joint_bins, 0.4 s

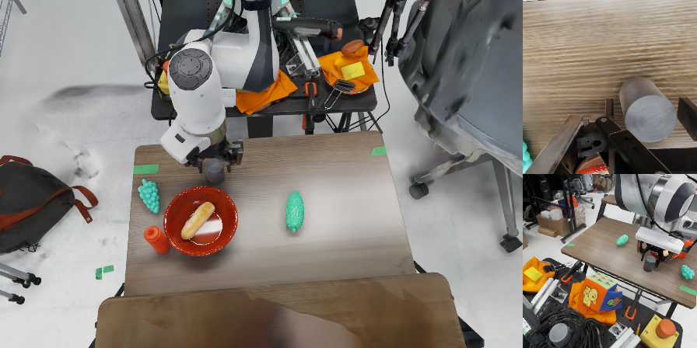R joints -12 28 1 -130 -2 158 -10, 518 -95 44, -1 1 -100, -2 100 1, 62. Camera 949 9 862, -45 0 -89, 1 100 0

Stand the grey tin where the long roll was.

129 128 127 127 127 131 129 46
